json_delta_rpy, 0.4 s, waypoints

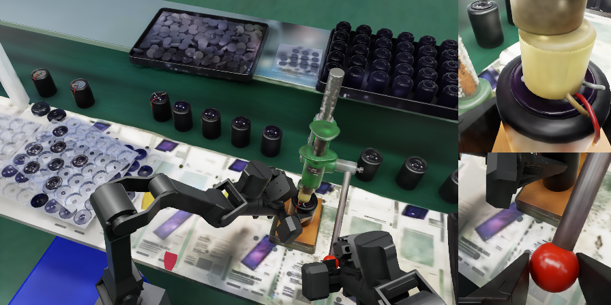R 178 -128 159, 53 45 -72, 51 -85 -16, 27. L 337 -44 99, 51 -74 -43, -82 -57 -1, 60. Camera -188 -36 891, 61 21 -77, 32 -95 0

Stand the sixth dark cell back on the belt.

{"right": {"position": {"x": -19.1, "y": -1.4, "z": 78.2}, "rotation": {"roll": 4.5, "pitch": 12.5, "yaw": -2.7}, "grip": 0.17}, "left": {"grip": 0.52}}
